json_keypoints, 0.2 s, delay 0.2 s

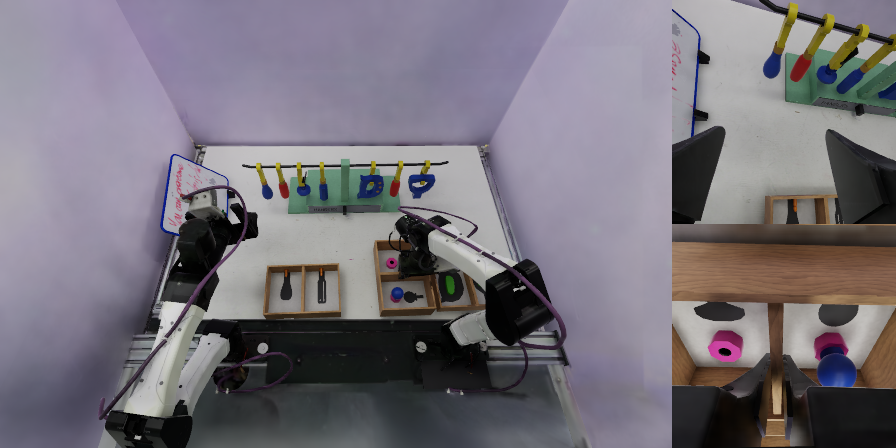R 198 -185 57, -1 -8 -100, -100 -2 1, 8. L 279 267 254, 96 -8 -26, 0 -96 28, 88. Camera -165 7 950, 52 1 -86, 0 -100 -1
{"right": {"points": [198.8, -174.8, 176.1, 211.5, -184.4, 56.3, 183.6, -185.0, 56.7]}, "left": {"points": [163.9, 276.1, 285.1, 279.3, 214.8, 268.8, 279.3, 318.9, 238.3]}}

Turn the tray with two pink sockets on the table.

{"right": {"points": [196.8, -173.5, 247.1, 207.7, -181.4, 127.4, 188.0, -184.7, 127.5]}, "left": {"points": [163.9, 276.1, 285.2, 279.4, 214.9, 269.0, 279.3, 318.9, 238.5]}}
